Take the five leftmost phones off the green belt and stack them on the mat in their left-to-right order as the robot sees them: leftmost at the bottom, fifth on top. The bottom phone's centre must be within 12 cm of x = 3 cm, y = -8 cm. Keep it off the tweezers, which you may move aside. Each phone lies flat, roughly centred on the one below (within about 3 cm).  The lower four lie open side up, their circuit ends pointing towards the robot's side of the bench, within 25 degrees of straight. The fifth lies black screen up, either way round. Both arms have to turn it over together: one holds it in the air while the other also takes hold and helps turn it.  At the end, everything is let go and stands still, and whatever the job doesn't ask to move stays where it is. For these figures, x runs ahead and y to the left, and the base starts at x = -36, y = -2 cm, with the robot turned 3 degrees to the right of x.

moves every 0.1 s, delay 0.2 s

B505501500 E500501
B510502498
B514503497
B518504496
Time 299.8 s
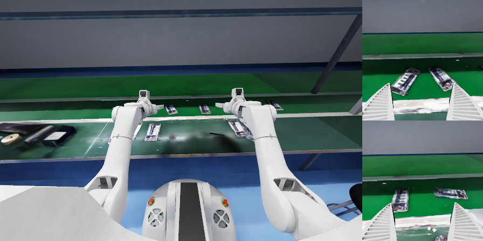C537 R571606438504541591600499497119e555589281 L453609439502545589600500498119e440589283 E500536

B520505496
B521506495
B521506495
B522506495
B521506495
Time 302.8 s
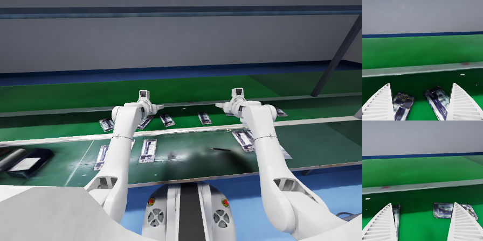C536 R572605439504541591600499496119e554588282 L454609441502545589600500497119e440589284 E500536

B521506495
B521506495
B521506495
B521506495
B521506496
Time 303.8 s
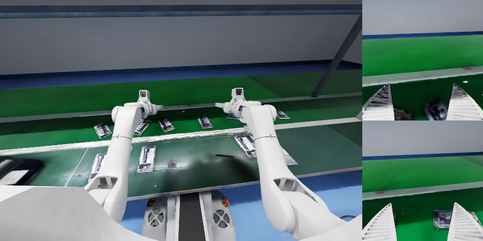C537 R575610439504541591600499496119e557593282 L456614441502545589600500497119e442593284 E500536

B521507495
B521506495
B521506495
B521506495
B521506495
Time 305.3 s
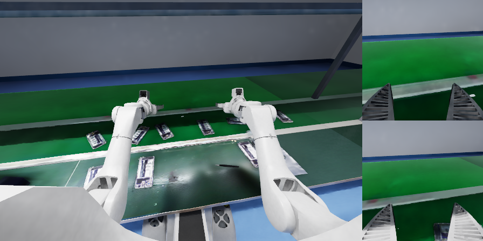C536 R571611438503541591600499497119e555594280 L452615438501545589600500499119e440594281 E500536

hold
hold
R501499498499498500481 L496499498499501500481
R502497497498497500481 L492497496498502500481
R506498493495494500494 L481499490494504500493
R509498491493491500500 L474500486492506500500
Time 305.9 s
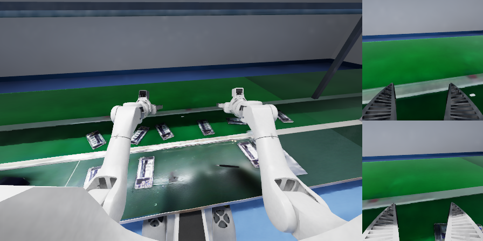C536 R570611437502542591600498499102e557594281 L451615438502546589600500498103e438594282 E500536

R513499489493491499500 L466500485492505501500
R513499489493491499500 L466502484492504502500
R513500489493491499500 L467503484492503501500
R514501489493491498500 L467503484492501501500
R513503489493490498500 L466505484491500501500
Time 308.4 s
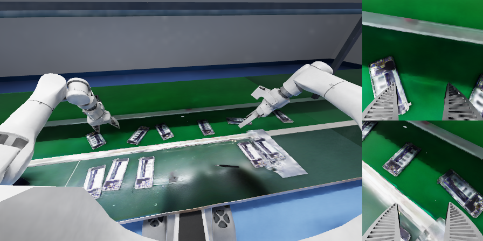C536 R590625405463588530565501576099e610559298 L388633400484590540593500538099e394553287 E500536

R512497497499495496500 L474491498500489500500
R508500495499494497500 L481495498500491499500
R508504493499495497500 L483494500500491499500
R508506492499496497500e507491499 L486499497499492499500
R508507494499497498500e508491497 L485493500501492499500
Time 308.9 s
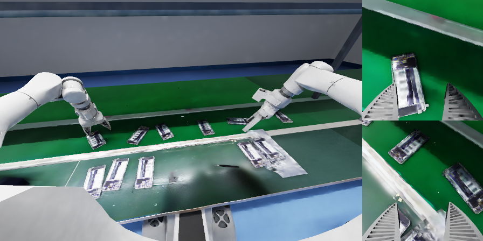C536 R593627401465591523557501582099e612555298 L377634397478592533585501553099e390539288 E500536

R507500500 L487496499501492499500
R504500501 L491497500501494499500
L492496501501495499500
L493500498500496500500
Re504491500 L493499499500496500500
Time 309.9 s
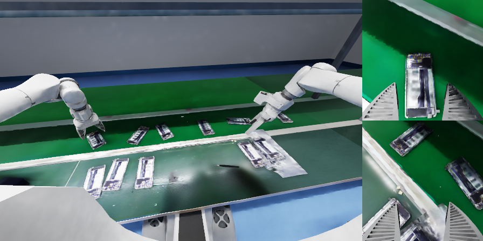C536 R596630398467592521554500584099e615551297 L369636393475593527574501567099e390532290 E500536

Re504492500 L498492506
Re504493500 L500494504
R502495504 L501498502
L500499502
R500503498
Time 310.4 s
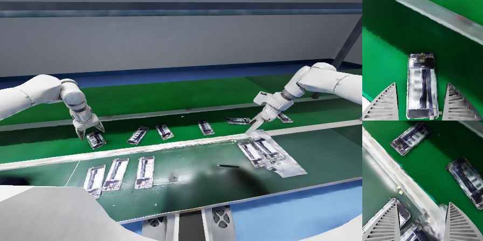C536 R596630398467592521554501584099e616550297 L368637392474593526573501569099e390530291 E500536

R500503498
hold
hold
hold
hold
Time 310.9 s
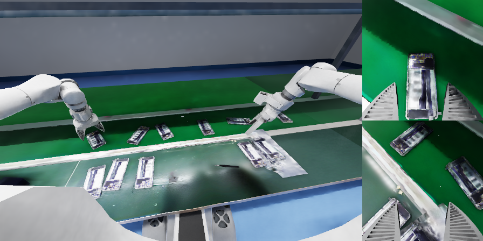C536 R596630398467592521554501584099e616550297 L368637393474593527573500569099e390530291 E500536

L498500502
L497501503
L497501502500499500500
L496503502
L495504503
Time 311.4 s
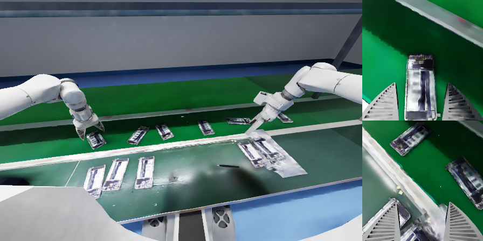C536 R596630398467592520554501584099e616550297 L368637393475593527572499569099e391530292 E500536

L495504503500499501500e504494508
L496504502e504493508
L496496508
L497501505
L498505501
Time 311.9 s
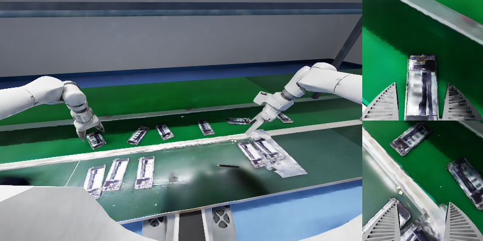C536 R596630398467592520554501584099e616550297 L366640394474593526571500571099e392529294 E500536

L498506500
L497506499
L497507499
L497508499e503497505
L497508498e503496505
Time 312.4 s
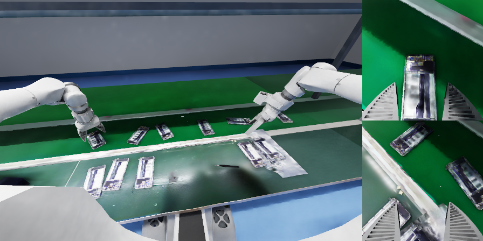C536 R596630398467592520554501584099e616550297 L367642396475593527571499571099e393530295 E500536

L498499505
L499502503
L499505500
L499504499
L498504498
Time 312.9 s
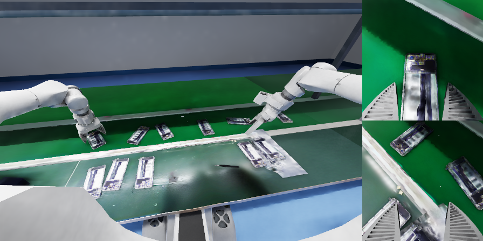C536 R596630398467592520554501584099e616550297 L366645395474593527571499571099e394529297 E500536

L498504499
L497504499
L497504498
L497504498e502496504
L497503498e503495505
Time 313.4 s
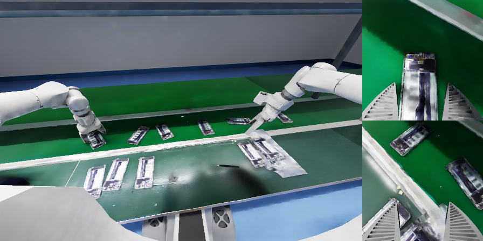C536 R596630398467592520554501584099e616550297 L366646396475593527571499571099e394530297 E500536

L500500500500500500500
L500500500
L497506494
L498503497
L497500499
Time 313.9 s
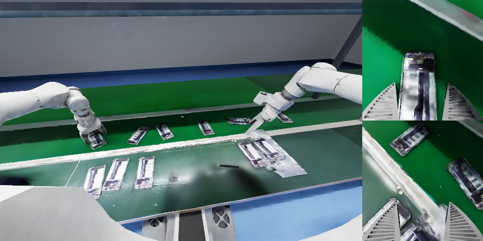C536 R596630398467592521554501584099e616550297 L367646396475593527570498571099e394530297 E500536

L497499499
L497499499499501501494
L497499499499501501494e501496503
L498500499499501501488
L500497502501500500488
L500499501500500500488
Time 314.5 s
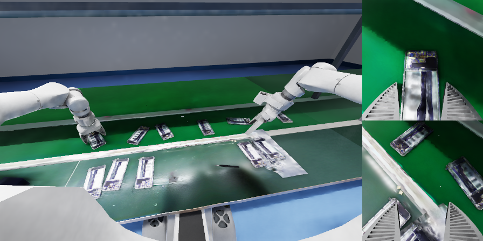C536 R596630398467592521554501584099e616550297 L366647395475593526571499571090e394529298 E500536

L499502498499500501488
L501501499500500500488
L502500500500501500488
L499500500500500500494
L499501500500500500494
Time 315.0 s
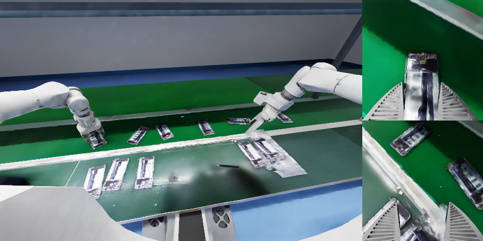C536 R596630398467592521554501584099e616550297 L366646395475593527571499571072e394529297 E500536

L500497499500500500494
L500492499500500500504
L500482500
L500474501
L500472502
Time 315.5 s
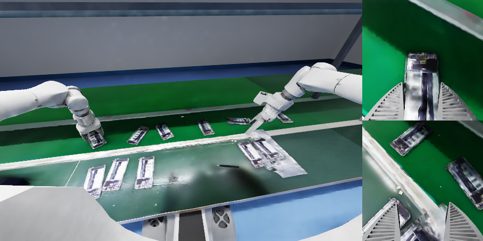C536 R596630398467592521554501584099e616550297 L366644395474593526571499571072e394528297 E500536

L500473502
L501484502
L501494501e500493501
Le501495502
L500493505
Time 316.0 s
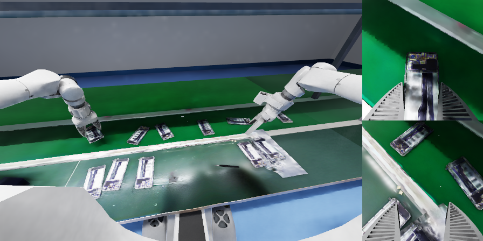C536 R596630398467592521554501584099e616550297 L366635395474593526571500571072e392524295 E500536

L500496503
L500498502
hold
hold
hold
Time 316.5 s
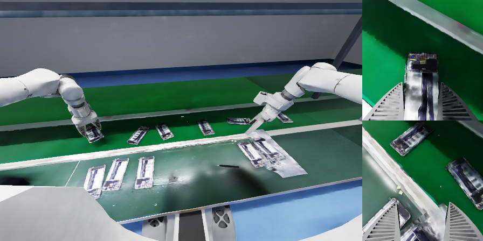C536 R596630398467592521554501584099e616550297 L366634395475593527571499571072e392523295 E500536

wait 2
L503499499500502500500
L505498498500504500500
L510498496499509501500
L513498494499512501500
L518498492500516501500
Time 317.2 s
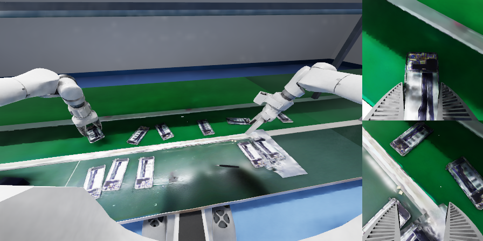C536 R596630398467592521554501584099e616550297 L368633395476593528573498568072e391522293 E500536

L519498490500519501500
L521498489499520501500
L522498489499520501500
L523499489499520501500
L522499489499520501500
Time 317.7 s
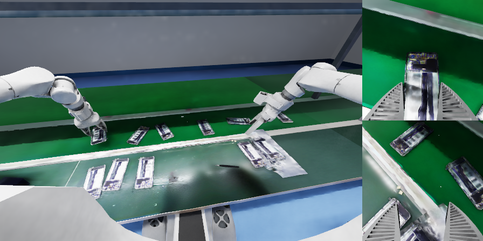C536 R596630398467592521554501584099e616550297 L379632392485593534590499543072e387520287 E500536

L523498489500520501500
L523498489500520501500
L523499488499520501500
L523499489499520501500
L523499489499520500500
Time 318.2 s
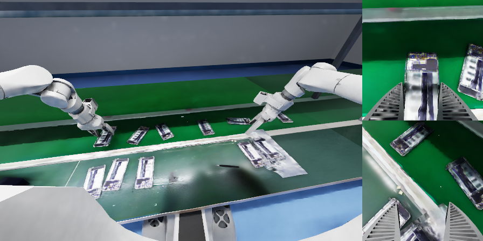C536 R596630398467592521554501584099e616550297 L392631387498593537600499508072e385518281 E500536

L523500489499520500500
L522500489500520501500
L523499489500520501500
L523500488500519501500
L523500489500519501500
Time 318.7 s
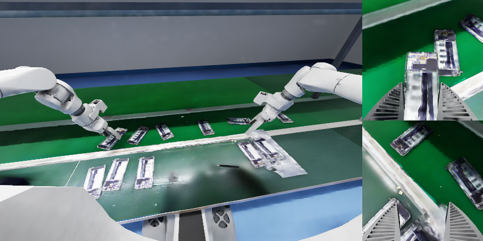C536 R596630398467592521554501584099e616550297 L406631382512593535596499471072e384517279 E500536

L523500491500520501500
L524499492500520501500
L525499492500519500500
L526499493501520500500
L525500493501520500500
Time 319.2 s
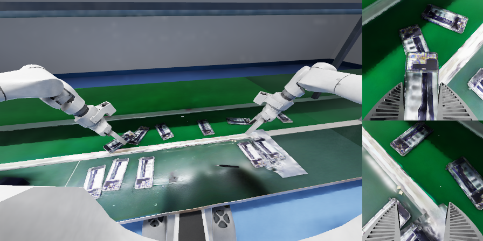C536 R596630398467592521554501584099e616550297 L419631376523593528580499440072e384517278 E500536

L526500492500520500500
L526499492501520501500
L526499493501520501500
L526500492501520500500
L526500493501520500500
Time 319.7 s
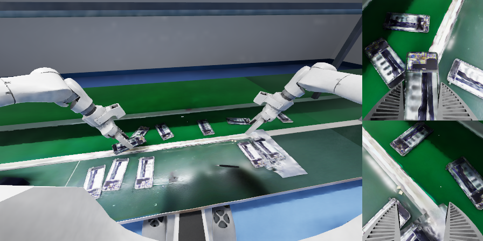C536 R596630398467592521554501584099e616550297 L432631371532593519554499416072e384518280 E500536

L525500492500520501500
L525500492500520501500
L525501493501520500500
L525501493501520500500
L525501492501520501500
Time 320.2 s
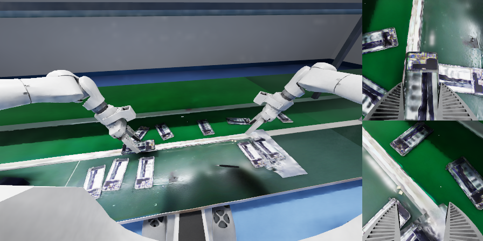C536 R596630398467592521554501584099e616550297 L446631366537593506520498402072e387519286 E500536

L526501492501520501500
L527501492501520500500
L526502493501520500500
L526502492501520501500
L527502492501521501500
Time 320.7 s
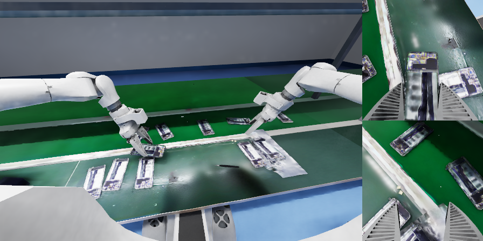C536 R596630398467592521554501584099e616550297 L459631361537593495488499401072e391520294 E500536

L527502492500521500500
L527502492500520500500
L527503491501520501500
L528503491501521501500e527492525
L528503491501521500500e531490526
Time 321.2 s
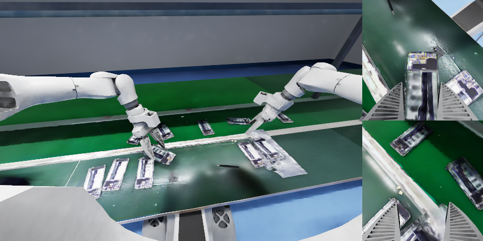C536 R596630398467592521554501584099e616550297 L474632354533593481451499413072e401521305 E500536

L532496496502520499500
L533499493501520499500
L531503490500520500500
L530506490501521501500e542495521
L531506489501521500500e546493520
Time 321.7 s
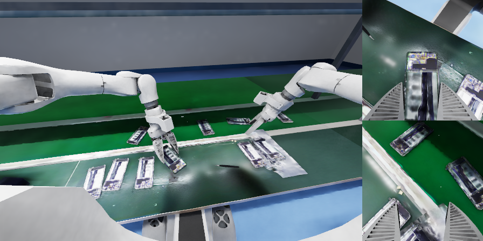C536 R596630398467592521554501584099e616550297 L488633348524593471423500436072e416520316 E500536

L536500492501521499500
L537502490501520500500
L536507487500519500500
L534510487500518500500e552503507
L524509490500512500500e541498504
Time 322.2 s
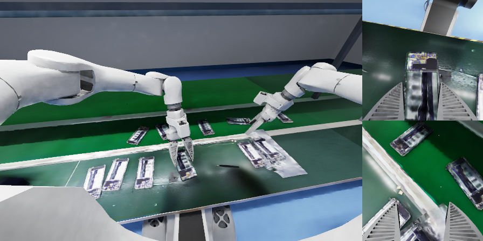C536 R596630398467592521554501584099e616550297 L504635342512593465406500466072e437520324 E500536

L524505494501507499500
L524507494501505500500
L518512494500503500500
L510514495e522501499
L504513498e519497499
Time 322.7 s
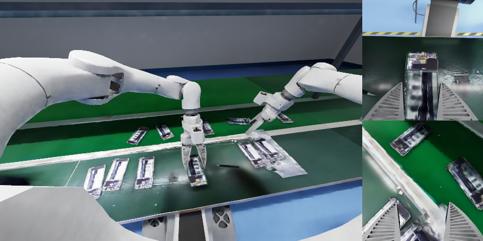C536 R596630398467592521554501584099e616550297 L516639337507593463402500482072e454521325 E500536

L505505503
L503505502
L501506500
L500505500500500500529e510497499
L500503500500500500529e510496499
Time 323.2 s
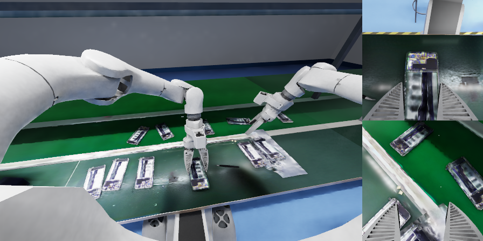C536 R596630398467592521554501584099e616550297 L518644337507593463402500483072e460521325 E500536

L503497503501501500517
L502499501
L500501500
L499502500
L499502501
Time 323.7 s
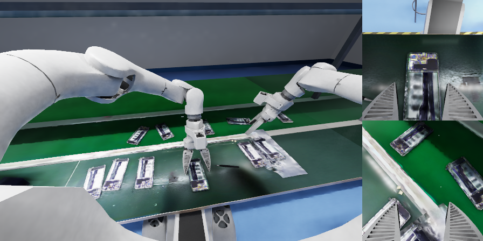C536 R596630398467592521554501584099e616550297 L518644336506593463401500483099e463521324 E500536

L500497501
L500493500
L500482500
L501474501
L501472503e503472497
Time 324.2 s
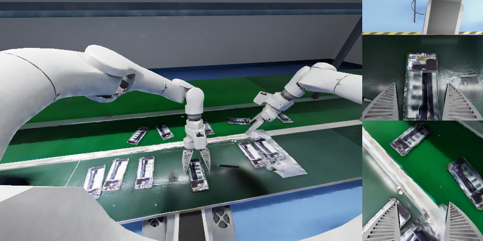C536 R596630398467592521554501584099e616550297 L518643336505593463401499484099e463519324 E500536

L501473502e506472496
L503480503
L502492502
L501498500
hold
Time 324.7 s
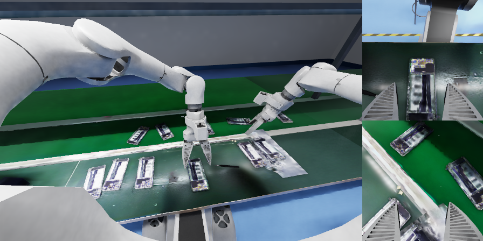C536 R596630398467592521554501584099e616550297 L518633337506593463401499483099e463510323 E500536

hold
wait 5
L498499501500498500500
L496497503500496500500
L492496507500491500500
L489497510501487500500e489484498
